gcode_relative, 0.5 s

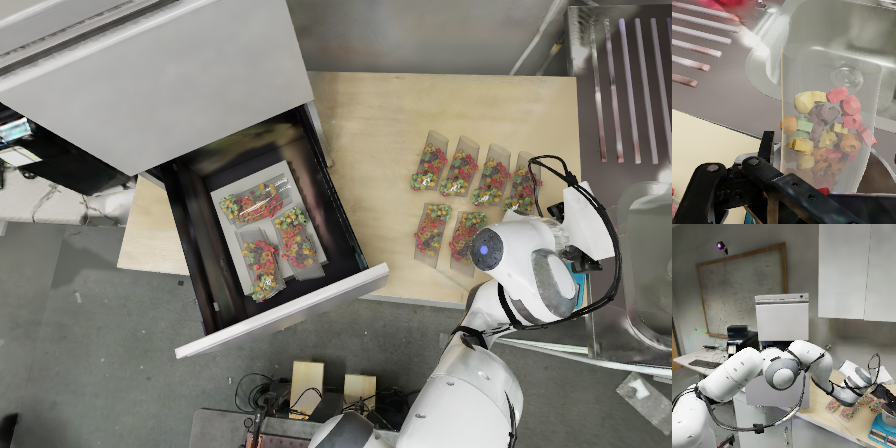R 621 -655 135, 20 -80 -57, -97 -25 0, 88. Camera 438 -208 952, 24 12 -96, 3 -99 -11

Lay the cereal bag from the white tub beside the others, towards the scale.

G91 G1 X2.1 Y-9.4 Z-6.4 A0.0 B-0.1 C0.1 S87.6
